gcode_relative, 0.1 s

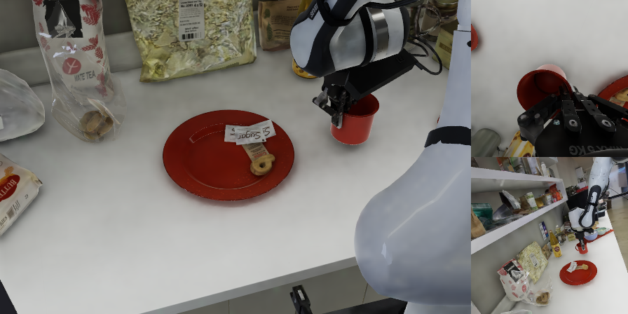R 561 -118 74, 3 -9 -100, -35 93 -10, 7. Camera -273 323 861, 69 -19 -69, -27 -96 0

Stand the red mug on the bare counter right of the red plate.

G91 G1 X0.1 Y0.0 Z-2.7 A0.0 B0.0 C0.0 S0.1
